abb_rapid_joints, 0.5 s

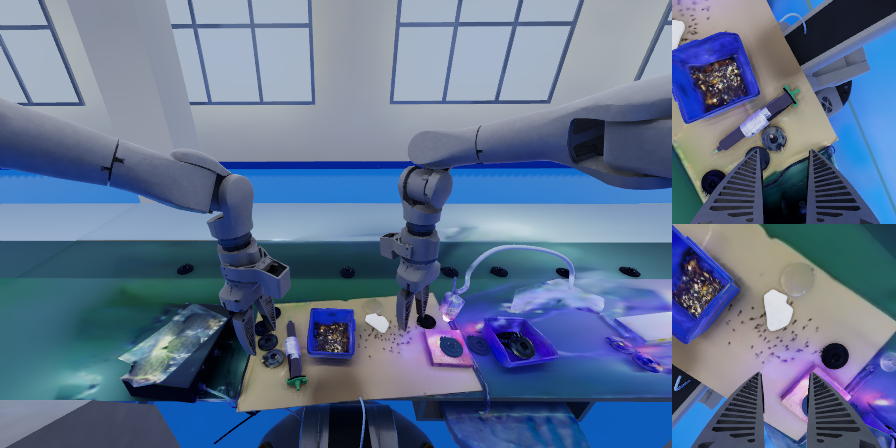R joints 17 -28 -115 -76 124 -77 -18, 240 -158 91, -5 -5 -100, 64 -77 0, 61. L joints -33 53 135 -120 -26 30 -56, 174 194 102, -3 -6 -100, -92 38 0, 61. Base. Camera -243 25 602, 89 0 -46, 0 -100 0
T_ROB_R: MoveAbsJ [16.5,-27.8,-115.0,-76.1,123.5,-76.6,-18.4], vmax, fine, tool0;
T_ROB_R: g_MoveTo 60.6;
T_ROB_L: MoveAbsJ [-33.3,53.3,135.0,-120.1,-26.4,30.3,-55.6], vmax, fine, tool0;
T_ROB_L: g_MoveTo 61.2;
Set_base [0.0,0.0,0.0];

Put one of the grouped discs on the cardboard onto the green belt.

T_ROB_R: g_MoveTo 60.7;
T_ROB_L: g_MoveTo 62.7;
Set_base [24.1,3.7,0.0];
